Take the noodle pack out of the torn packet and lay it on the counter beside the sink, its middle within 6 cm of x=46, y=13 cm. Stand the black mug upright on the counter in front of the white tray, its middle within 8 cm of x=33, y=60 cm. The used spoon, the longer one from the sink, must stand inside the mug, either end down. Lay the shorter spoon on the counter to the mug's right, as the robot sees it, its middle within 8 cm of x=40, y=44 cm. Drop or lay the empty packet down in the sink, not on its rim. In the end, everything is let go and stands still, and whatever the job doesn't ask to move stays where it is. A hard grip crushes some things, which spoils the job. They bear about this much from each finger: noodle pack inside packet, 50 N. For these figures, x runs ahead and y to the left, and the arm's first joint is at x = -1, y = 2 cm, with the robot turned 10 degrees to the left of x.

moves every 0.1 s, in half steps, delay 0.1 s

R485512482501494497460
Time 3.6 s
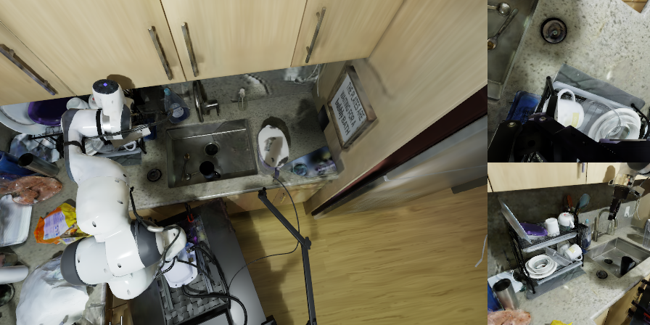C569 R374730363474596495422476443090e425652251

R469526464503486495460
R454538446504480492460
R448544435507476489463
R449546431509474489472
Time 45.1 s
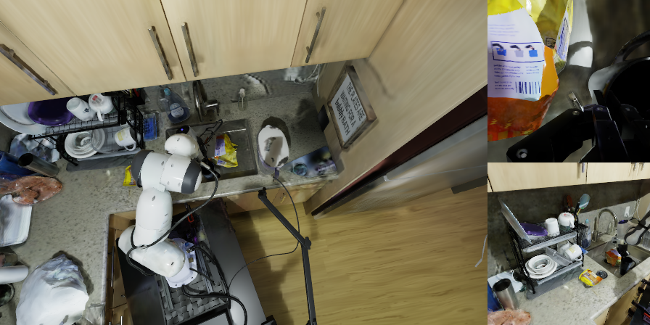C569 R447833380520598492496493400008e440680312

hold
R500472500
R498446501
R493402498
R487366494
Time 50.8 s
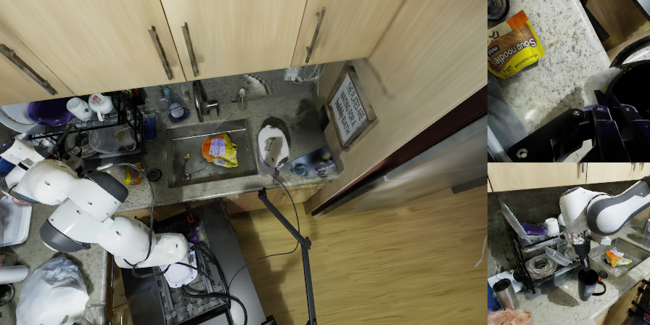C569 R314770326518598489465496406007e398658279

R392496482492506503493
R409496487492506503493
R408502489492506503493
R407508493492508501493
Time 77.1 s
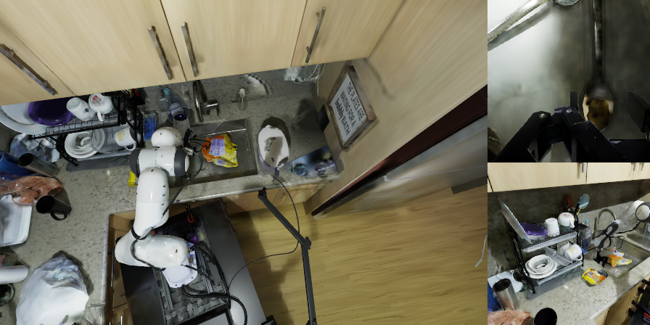C569 R406862401489596473401493513054e420715334

R498524518
R498520518
R498520518
R498520518
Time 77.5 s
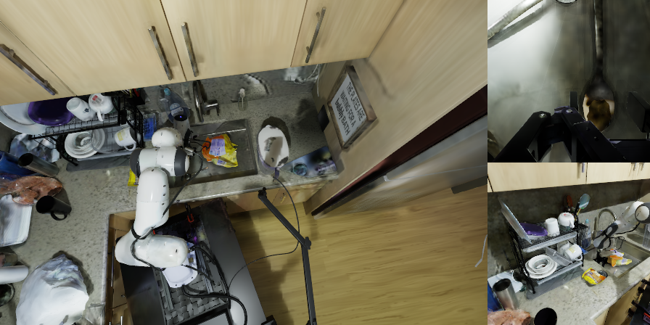C569 R406863401489596474401493513054e419716335

R499518515
R501516510
R504508505
R503502503
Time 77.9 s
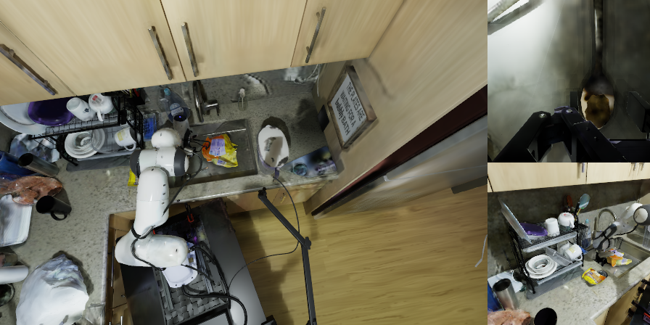C569 R405865403491596475401493512054e418718335

hold
R500496500
R499496498
R499496496
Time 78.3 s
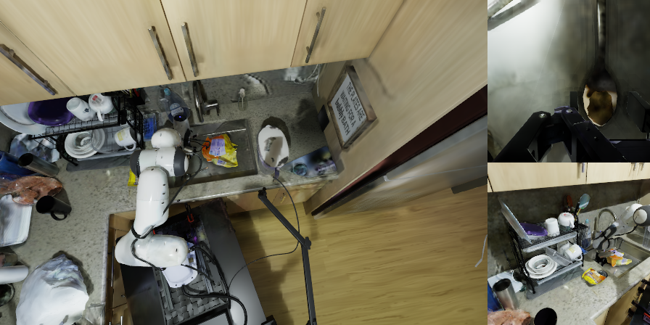C569 R406866403491596475401494512054e418719335

R499496496
R499496496
R499498496
R499498496
R501498496
R501498496
R501498496
R501498496
R501498496
R501498496
R501498496
R501496496
R501496497
R499502498
R500508500
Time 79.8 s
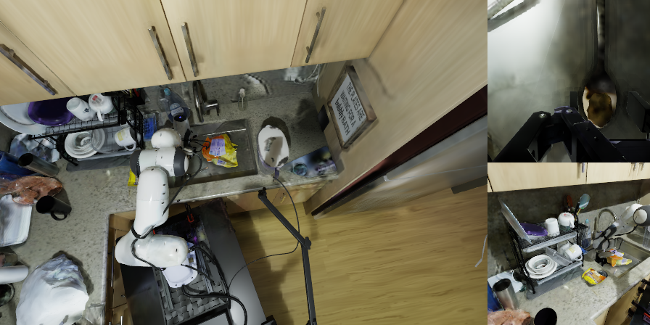C569 R405866403491596475401494512054e418719335

R500508500
R499514503
R499520504
R499520504
R498526507
R499528509
R498528511
R498532513
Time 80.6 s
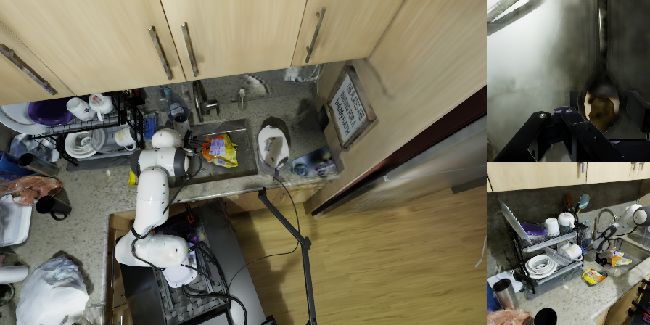C569 R406867402490596474401493512054e418719335

R500500500
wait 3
R500500500500500500460
R500500500500500500460
R498502501500500500460
R496504499500500500460
